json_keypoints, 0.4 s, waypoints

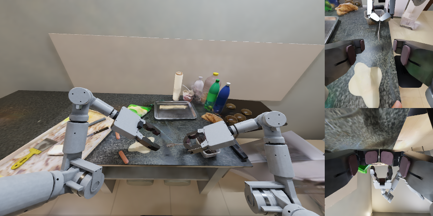R 484 -149 85, 4 83 -55, -98 13 12, 4. L 491 10 123, -1 -76 -65, -100 2 0, 102. Base. Camera 61 1 691, 80 -2 -60, 0 -100 4
{"right": {"points": [479.3, -248.9, 151.4, 495.9, -150.4, 83.8, 472.2, -147.4, 86.7]}, "left": {"points": [492.2, 101.3, 201.1, 429.7, 11.2, 123.1, 551.3, 8.8, 123.3]}, "base": [0.0, 0.0, 0.000]}

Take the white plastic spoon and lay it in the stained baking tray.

{"right": {"points": [486.9, -223.4, 143.4, 499.9, -125.2, 74.6, 476.0, -125.0, 74.5]}, "left": {"points": [492.2, 101.5, 201.0, 430.1, 11.4, 122.9, 551.3, 9.0, 123.5]}, "base": [0.0, 0.0, 0.003]}
